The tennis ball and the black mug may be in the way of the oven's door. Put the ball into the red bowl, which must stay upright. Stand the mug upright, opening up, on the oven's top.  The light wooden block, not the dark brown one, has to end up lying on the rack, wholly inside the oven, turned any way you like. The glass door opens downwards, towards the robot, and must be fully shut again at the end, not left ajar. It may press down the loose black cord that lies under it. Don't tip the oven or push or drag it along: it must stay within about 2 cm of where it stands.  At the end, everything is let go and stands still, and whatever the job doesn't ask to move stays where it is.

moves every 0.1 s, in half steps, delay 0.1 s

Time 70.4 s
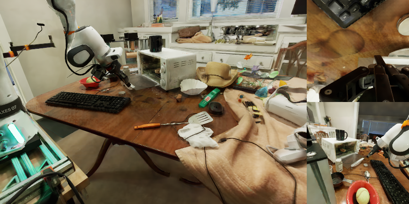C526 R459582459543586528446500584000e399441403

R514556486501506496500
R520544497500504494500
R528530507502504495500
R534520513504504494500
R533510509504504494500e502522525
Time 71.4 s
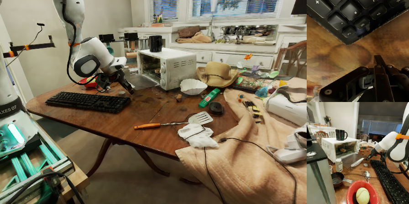C526 R463593459544585528447500585000e404449410

R517506507
R514504503
R511504500
R510502499
R508502499
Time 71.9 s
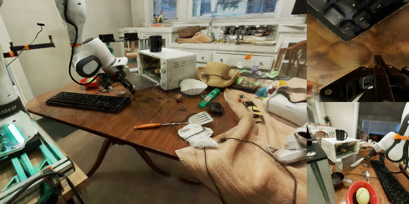C526 R465593460544585528447500585000e404450411

R508502499
R506502500
R504502501
hold
hold
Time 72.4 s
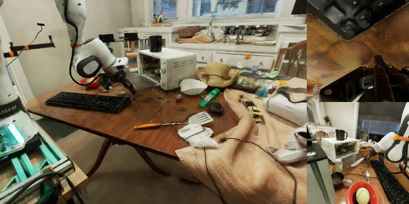C526 R466593460546585527448501585000e404450412

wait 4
R508472504
R515446507
R521418512
R525394517503500497500
R539374524506498492500
